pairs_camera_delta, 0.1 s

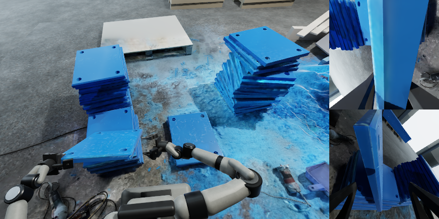R -113 202 842, -96 3 28, -7 -99 -12, 83. L -538 258 806, 3 -5 100, 6 100 4, 32. Camera 1318, -2 -62 -78

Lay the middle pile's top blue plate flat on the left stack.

R: position x=-15 y=+16 z=+9 rotation rx=-0.9 ry=-6.8 rz=-0.4 grip=+1 | L: position x=+12 y=-13 z=-7 rotation rx=+1.5 ry=+1.4 rz=+2.0 grip=-32
